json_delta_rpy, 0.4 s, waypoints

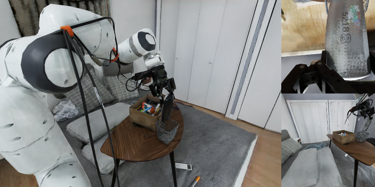R 474 -97 260, -18 -50 -85, 95 -32 -1, 65. Camera -73 -339 590, 72 53 -44, 58 -81 -3

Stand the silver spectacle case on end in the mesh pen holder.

{"arm": {"position": {"x": 14.2, "y": 0.8, "z": 4.8}, "rotation": {"roll": -7.7, "pitch": 2.2, "yaw": 0.0}, "grip": 0.29}}
